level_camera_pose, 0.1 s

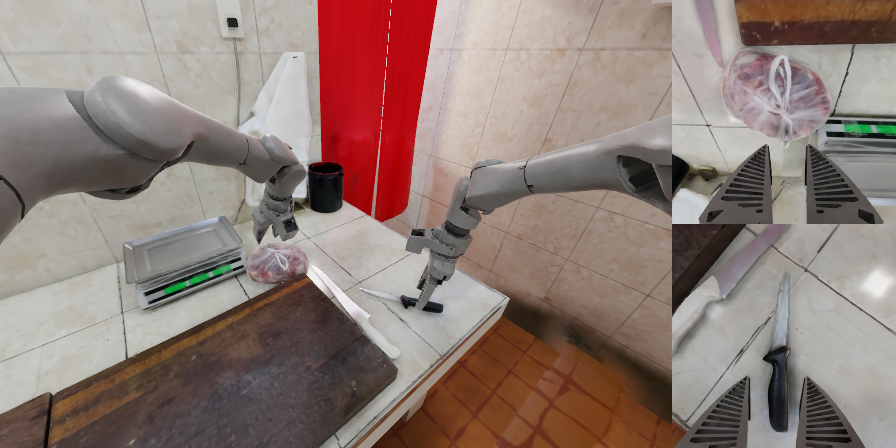R 246 593 549, -16 99 5, 31 0 95, 67. L -218 498 706, -33 85 42, -79 0 -62, 47. Base. Camera 643, 0 54 84, 100 0 0
R561648387484599505531500595067 L445625427467585542421500438047 B500500500

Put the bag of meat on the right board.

R562649387484599505531500595068 L445626426467585541422500438048
